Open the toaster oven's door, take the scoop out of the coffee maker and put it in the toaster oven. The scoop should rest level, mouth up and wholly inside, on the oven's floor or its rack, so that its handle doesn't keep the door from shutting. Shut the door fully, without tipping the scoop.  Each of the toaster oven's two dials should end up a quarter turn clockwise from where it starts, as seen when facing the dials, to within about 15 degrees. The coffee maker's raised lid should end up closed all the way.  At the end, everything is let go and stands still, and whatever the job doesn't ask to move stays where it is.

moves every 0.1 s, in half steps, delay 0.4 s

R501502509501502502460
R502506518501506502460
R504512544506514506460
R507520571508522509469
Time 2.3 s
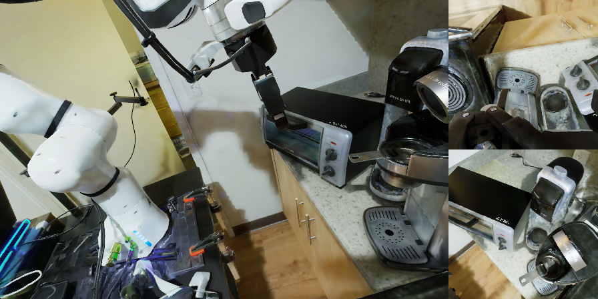C533 R515555345519598501502499600088e384465350

R511530607513532513479
R516538630515540516488
R520542651517546520500
R525542659519550523500
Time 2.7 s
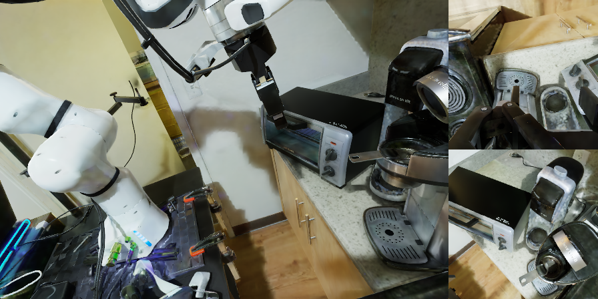C533 R515556349519598501506498600057e386464350

R530542663520552525500
R531542665522554527500
R534544666520554528500
R533544668520554528500
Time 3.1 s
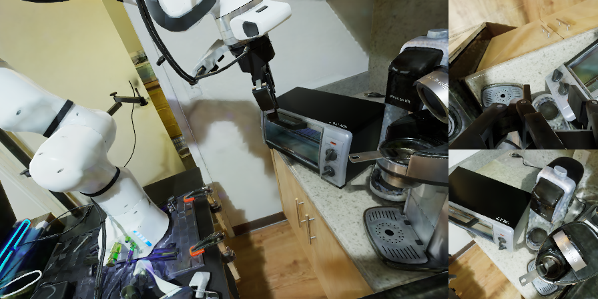C533 R515563369513599506526491596045e393463353

R534550658520558528500
R538558649520562528500
R540564619519564526500
R542568596518564522500
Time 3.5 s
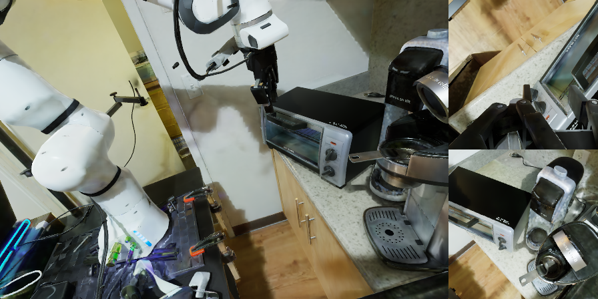C533 R517569394504599514552486585045e405463357

R538556568513552518500
R534542550510540512500
R526520533507526507500
R520506525505516504500
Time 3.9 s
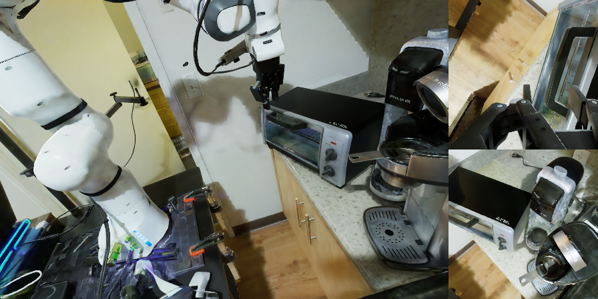C533 R520578412498597522576487564045e418464361

R516498521506510501500
R513494518504508500500
R512496519503506501500
R511496517
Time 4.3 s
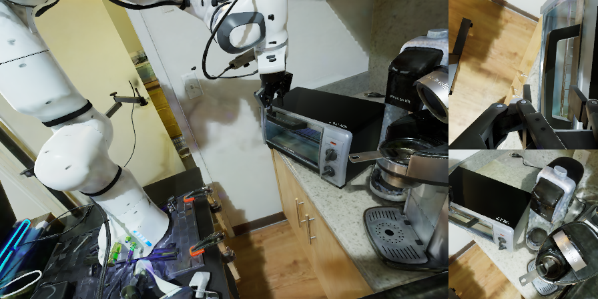C533 R522584416497597526585489551045e424466363

R510498515
R508500509
R505502504
hold
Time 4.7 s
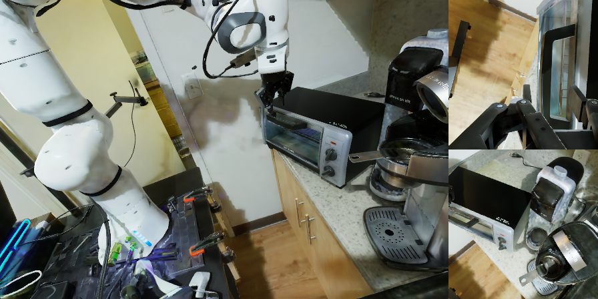C533 R523583417497596526586489550045e425466363

hold
hold
hold
hold
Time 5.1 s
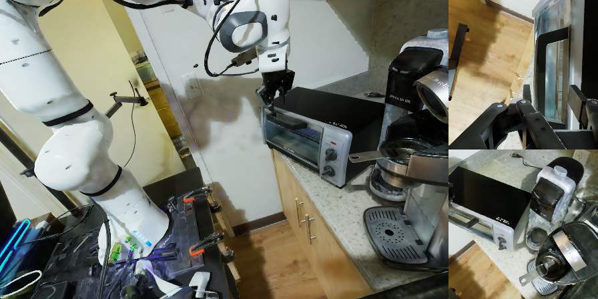C533 R524583418497596527587489549045e426466363

R499510498499500503500
R499522498498500504500
R501550502496500509500
R502574503494500513500
R505588504492500514500
R507594503491498513500
R497576495499498506500
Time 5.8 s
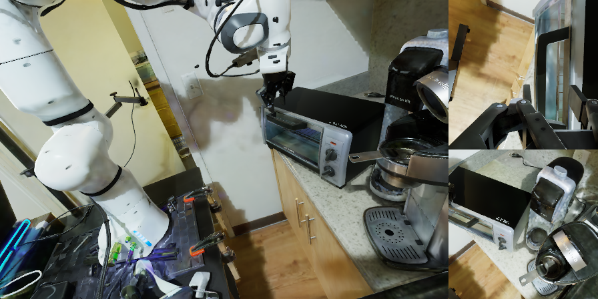C533 R523585418496596527587490548045e429467364

R486556485507498500500
R467532474519496493500
R446518463529494489500
R425518448538492485500
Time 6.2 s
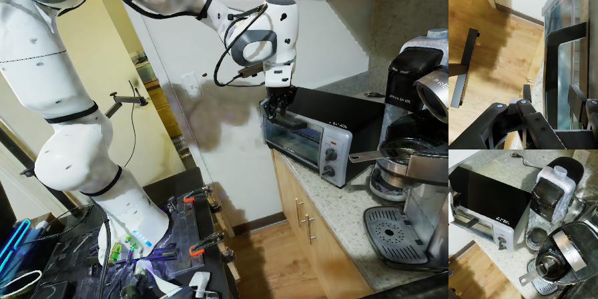C533 R522598419489596525588498548045e435470366

R409520439543490482500
R397534430547488477500
R392548426548486475500
R397564430542486469500
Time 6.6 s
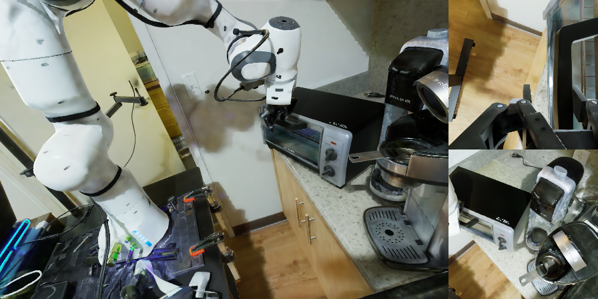C533 R519604419490592539588490546045e437471365

R402574439536488468500
R415584452530488465500
R427594463524490463500
R448598474520492461500
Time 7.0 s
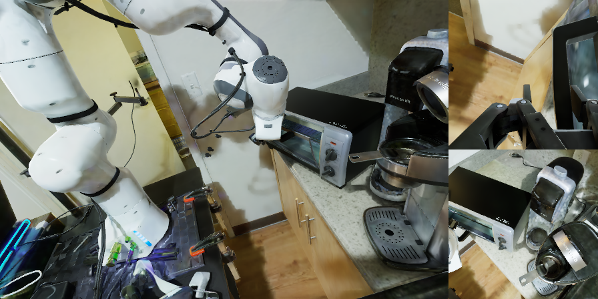C533 R507611411497579561585469544045e435470361

R461602480520494461500
R476582484516496469500
R487564487513496475500
R497536492508496483500
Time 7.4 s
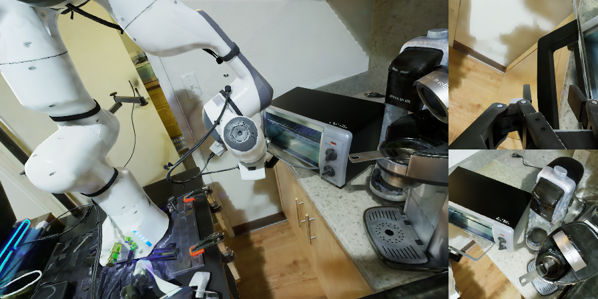C533 R496624405508569572577450540045e441473358

R508514497506496487500
R508502497502498492500
R502498496500498493500
R497498495500498493500
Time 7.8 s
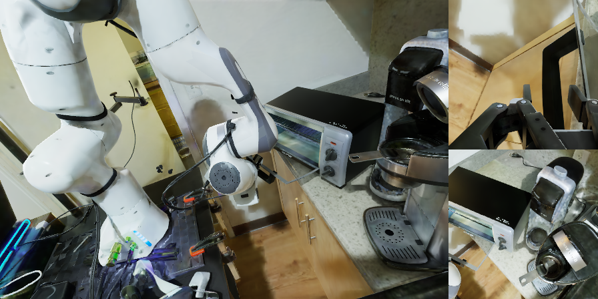C533 R492636404515563576570438537045e452479355

R497498495501498494500
R497498495
R497498495
R495498496
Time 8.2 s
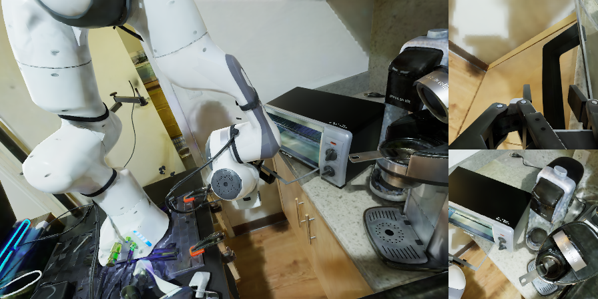C533 R493636404516562577568437537045e454481354

R495498496
R494498499
R494498499
R494500499
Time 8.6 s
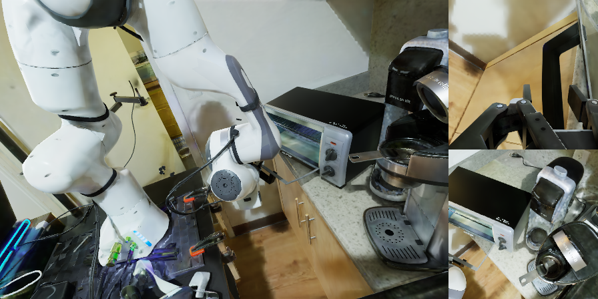C533 R494636403517561577567436537045e454481354

R494500499
R495492492
R494486483
R493462462500502500500
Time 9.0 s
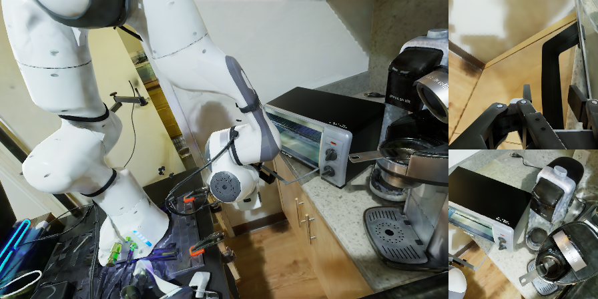C533 R493636403517561577567435536045e454481354

R489440445
R501406450503518501500
R513380461505534504500
R528348480508554509500
R539324494509568511500
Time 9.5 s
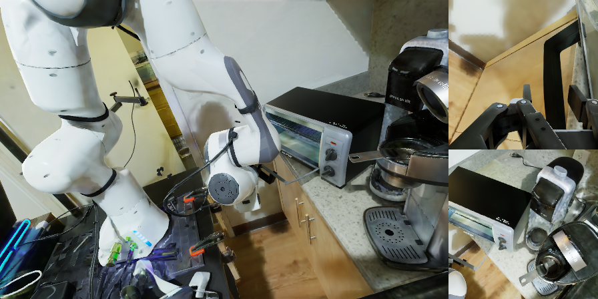C533 R493633398519561577567435535045e449478353

R544308503511578517500
R543302504508580523500
R543302497508586531500
R545302486510590534500
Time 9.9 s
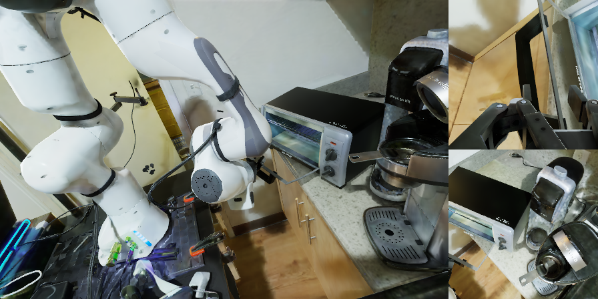C533 R501615394538557573575435512045e430469354

R555318456518600536500
R564334429526610538500
R575376391534614535500
R586410363541618531500
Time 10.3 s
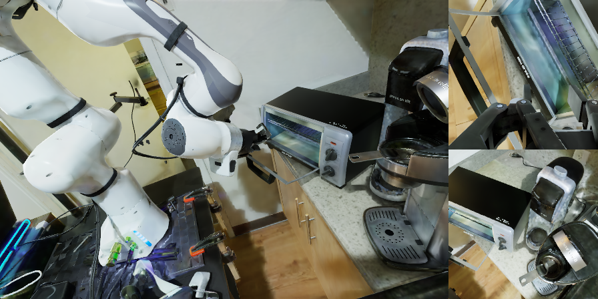C533 R509592394554561558582446481045e405463358

R590454339543614523500
R588488328542608514500
R586514325540602508500
R587528324537596503500
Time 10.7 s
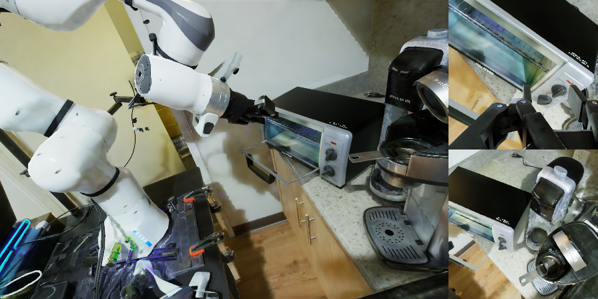C533 R517572381568565534566465433045e388464358

R580532350530582502500
R573528373526570500500
R560522415520548502500
R548514446514532500500
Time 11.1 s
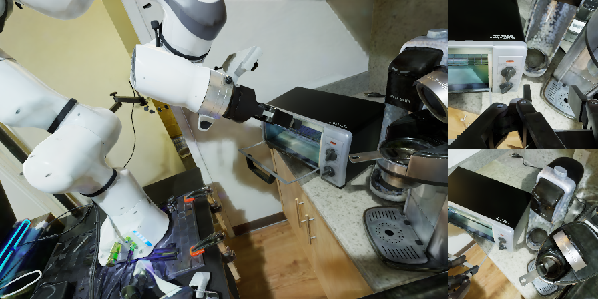C533 R526570355578562509522486403045e395463360

R535508478510518501500e547504496
R525502498506508501500e530502502
R519498507
R515496512
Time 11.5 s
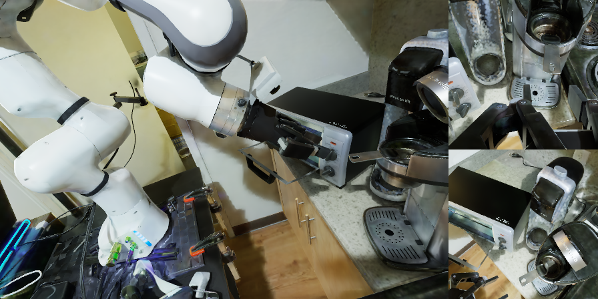C533 R534574337579560491491497400045e407463362

R514496510506502501500
R513496509506502501500
R510498508505502504500
R506502506
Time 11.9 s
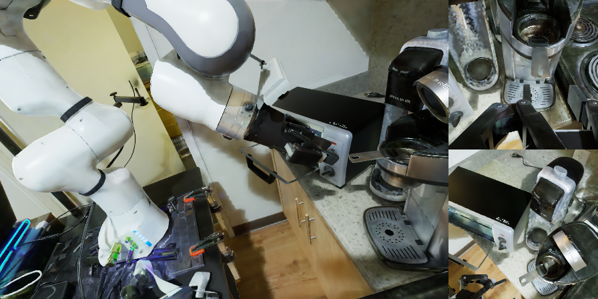C533 R535574336579560489488497401045e411463362

R501504502
R497504499
R496502498
R496500498
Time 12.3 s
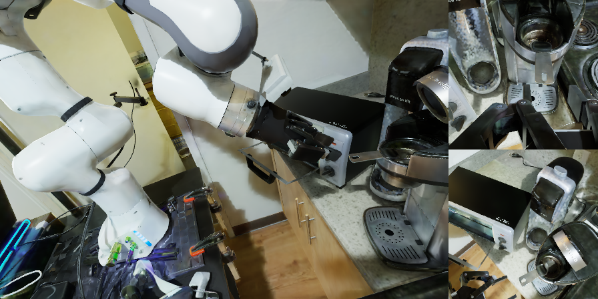C533 R537573337579560490488499401045e412463362

hold
hold
hold
hold
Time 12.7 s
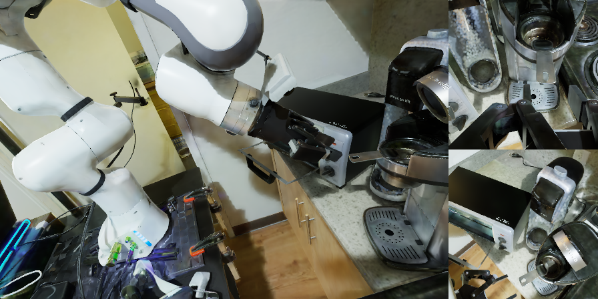C533 R537574337578562489487500401045e412463361

hold
hold
R506504501499500498522
R513510499501502497522
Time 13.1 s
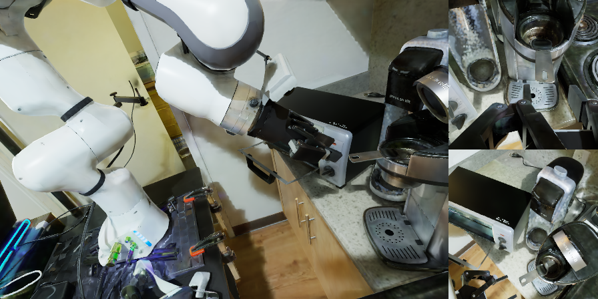C533 R537574337578562489487499401045e412463361

R527520497501502497520
R539528494501502497510
R550534492
R556536491502504496500
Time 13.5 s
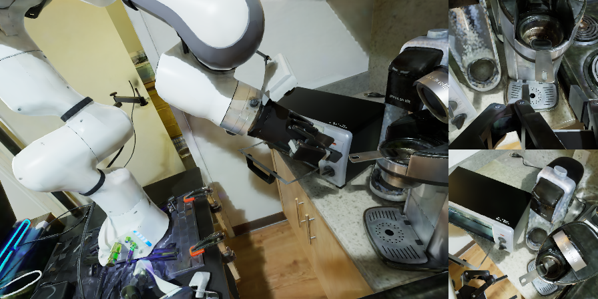C533 R537574337578562489487499401056e414464362

R553530490504504495500
R548526491504504495500e556516517
R538520493504504495500e541512517
R526514496
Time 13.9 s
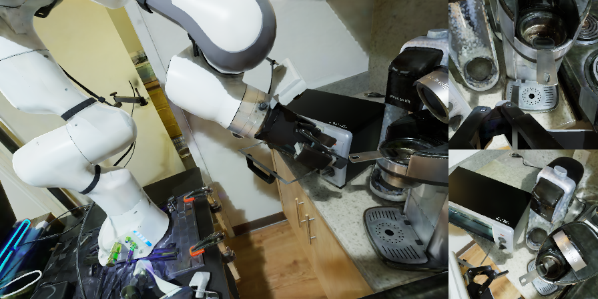C533 R541579336577563489487497401066e420465363

R513512494
R507510496
R502508496
R502508496
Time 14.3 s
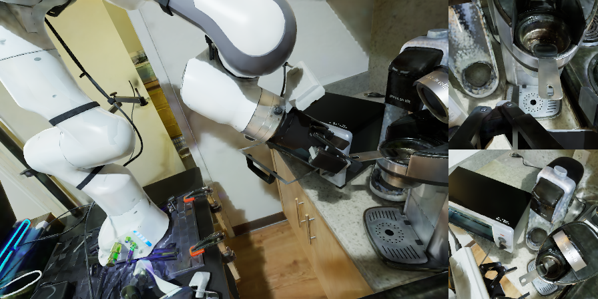C533 R546580336577563489486500401066e424466363

R502508496
R500508496
R498510497
R496510498
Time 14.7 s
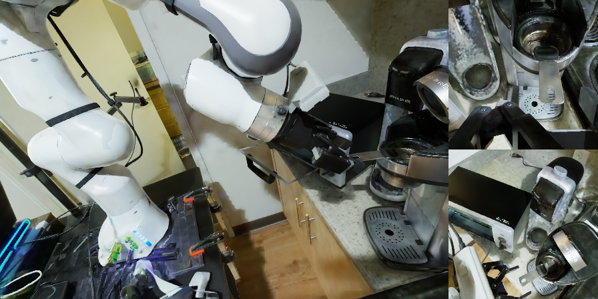C533 R547580336577562489486501401066e425466363

R494508499
R497504499
hold
hold
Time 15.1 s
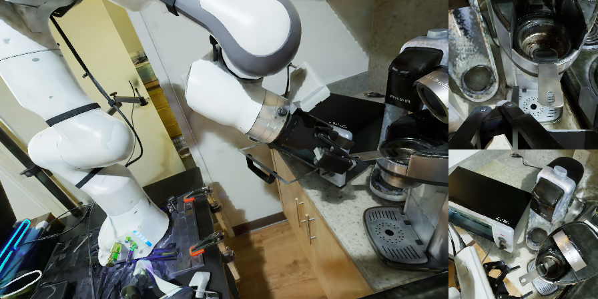C533 R547581335578561488486499401066e426466364

hold
R500498500502500499460
R500498500502500499460
R500498500502500499460e498502520
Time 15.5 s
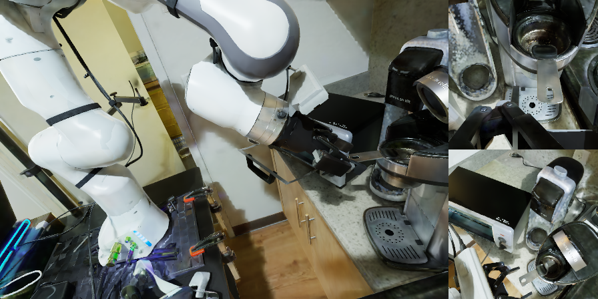C533 R547582335578561488486499401066e426467366

R498500501500500500460e499504529
R498500501500500500460
R499500503498500501464
R500500500497500499474e500508545
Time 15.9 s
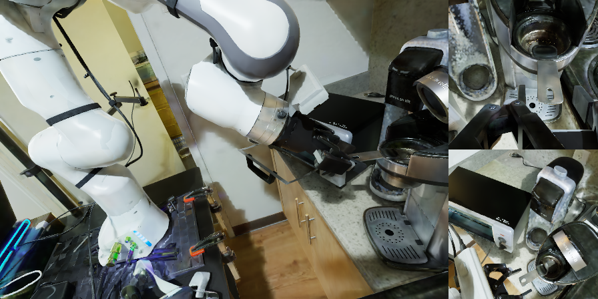C533 R547581335578561488485500401045e426467366

R499500498497500499476e499510548
R497488499497500499476
R497478499498500501476
R497456499
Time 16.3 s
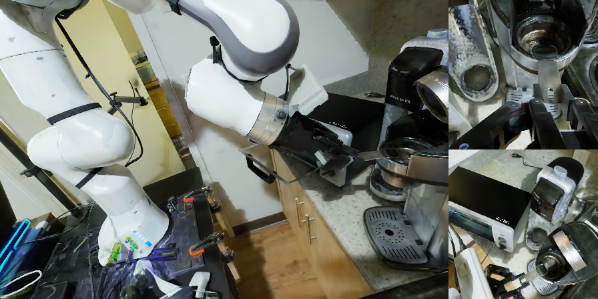C533 R547581335578561489485500401024e426467369

R493440500e458488493
R484434501e449486490
R476438503
R454460506
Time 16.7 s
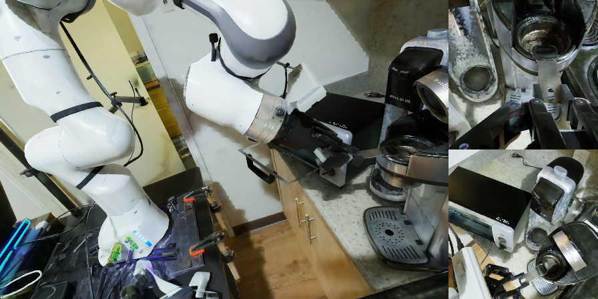C533 R547578335579560488486498401024e423467373

R435480506
R405500511499500506490
R384510514499498506490
R394514539498476504490
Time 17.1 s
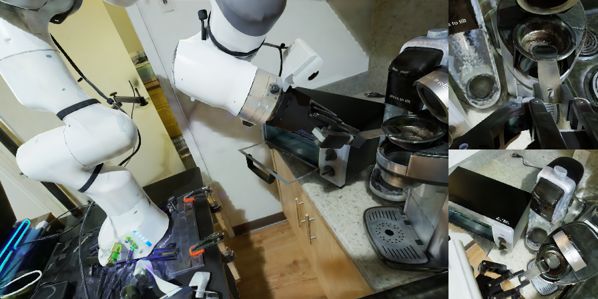C533 R546567336580559489487500401024e415466374

R414516562498456501490
R434522594500428500490
R446532617500408500490
R440562623501406502490
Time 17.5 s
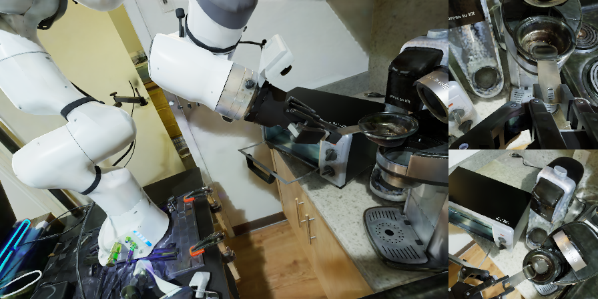C533 R533565341579560494493499400024e401466376

R432588621499414503490e513488456
R422622597498438501490e538484452
R415648580497460499490
R422668568497478499490
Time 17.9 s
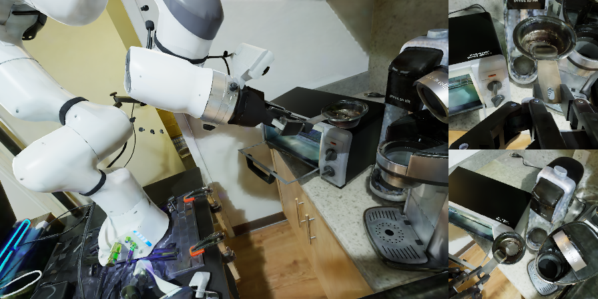C533 R526567357576559526532500405024e391466376

R432678564497488499490
R454680574497494502490
R474680583
R492664581
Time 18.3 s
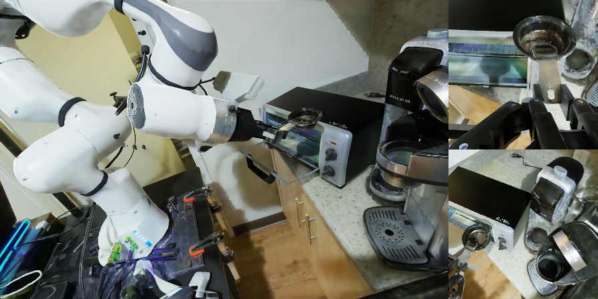C533 R514583371568559544555500416024e394465372

R507648574
R517618553
R519596538
R516568521
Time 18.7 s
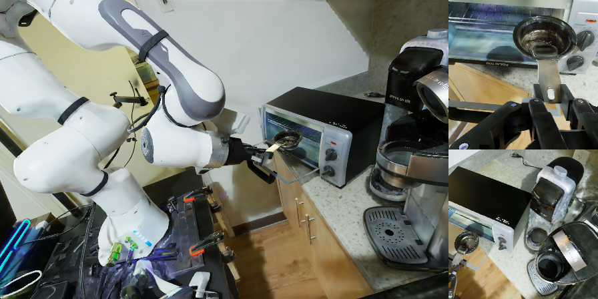C533 R506604383567559545557498418024e410464364

R513548509
R510534501
R507528496
R504524495
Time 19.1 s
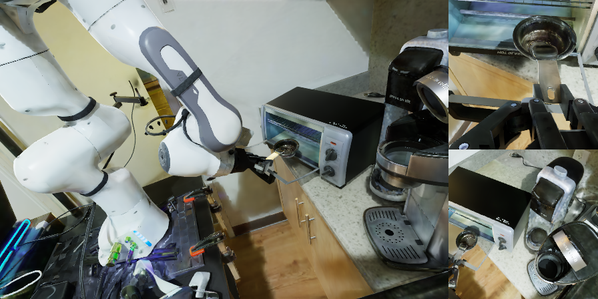C533 R507616390566559546558500418024e428467355

R503524493
R501524497
R498522501
R498516504
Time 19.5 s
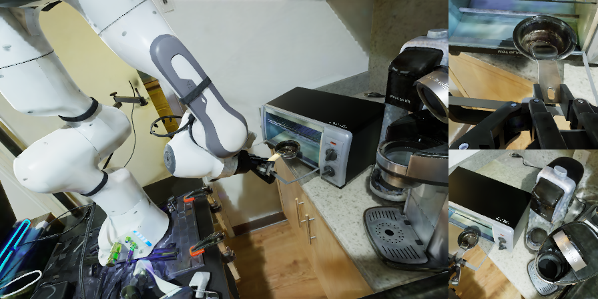C533 R508617391566559546557501418024e433468352

R498508504
hold
R498496501
R498494501
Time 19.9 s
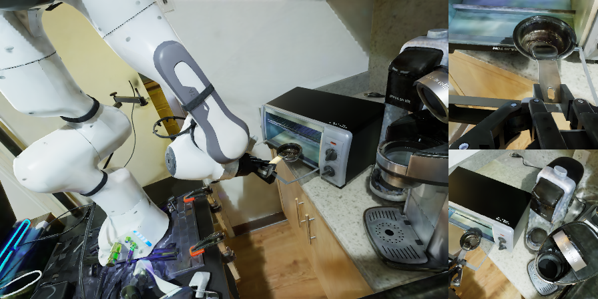C533 R508620390566560545556500417024e435470350

R497496499
R496496498
R498496497
R498494497
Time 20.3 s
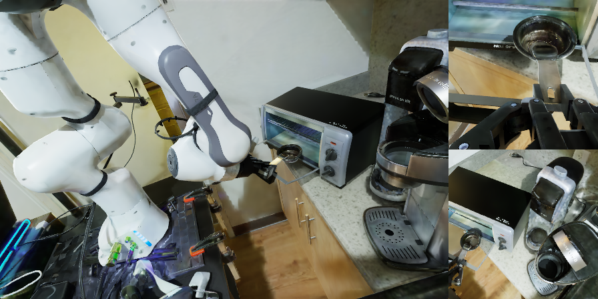C533 R508621391566560546557500418024e437471349

R498494497
R499494498
R499496498
hold
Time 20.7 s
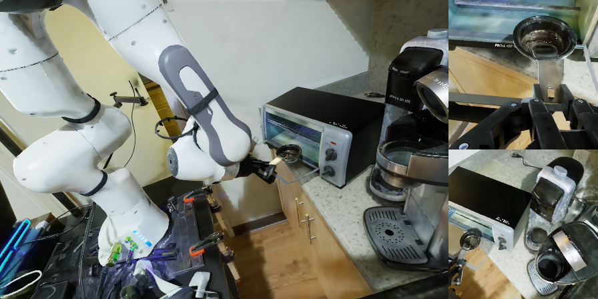C533 R508621391566560545557500418024e437470349

hold
R496500500
R496500500
R504504507
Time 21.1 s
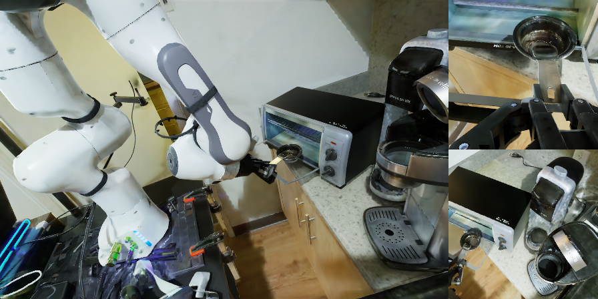C533 R509620390566560545557499418024e436470349

R515506512
R535514525502500499490
R552522538
R567528550502496499490
R572536554502496499490
R575540552502496499490
R576542549501498497490
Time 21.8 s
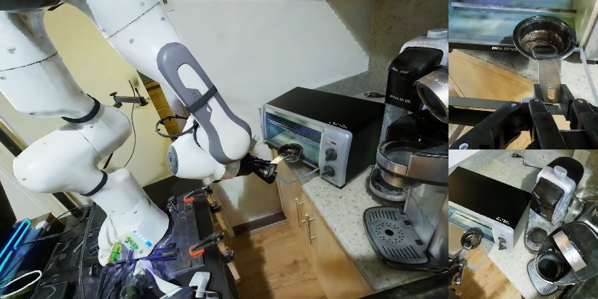C533 R512619393567559545556499417024e438471349

R577540546501498497490
R574540546501498497490
R573538544e571552504
R572536542499498498490e567550512
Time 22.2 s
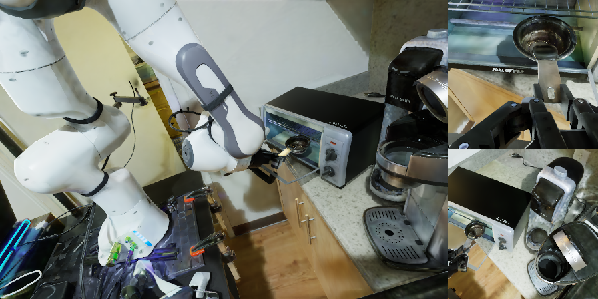C533 R520619399568557546557500418024e444474348

R569534542499498498490
R568532540
R566532537499498498490
R566534534
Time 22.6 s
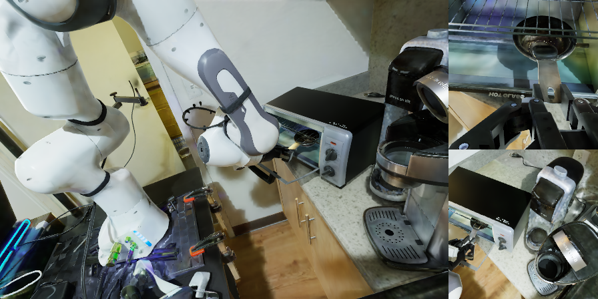C533 R530620406569554548556500417024e451479348

R565538532498498497490e553548521
R563540531e552548526
R555546527498498497490
R547550525500500496490
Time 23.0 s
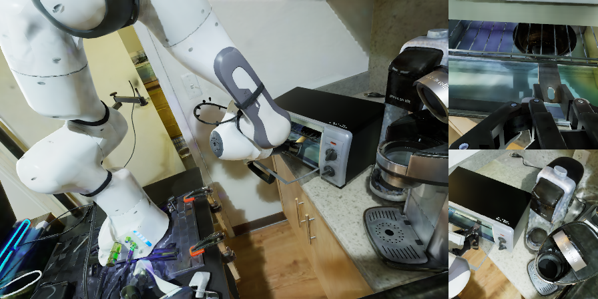C533 R538620413570552549557501418024e456482350

R537556514497500499490
R533558507493500504490
R529556505490500506490
R523556502486498511490e530534533
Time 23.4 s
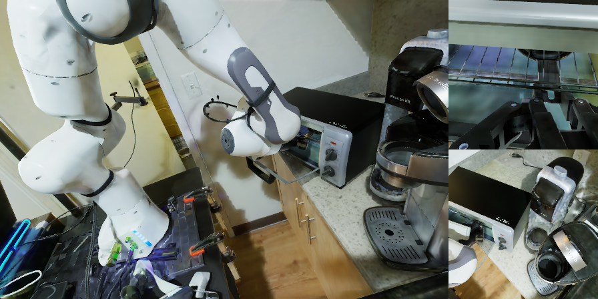C533 R545621418571550550557501418024e460486353

R516548499488498510490e525528532
R513540499490498506490
R511534498495500503490
R510532494
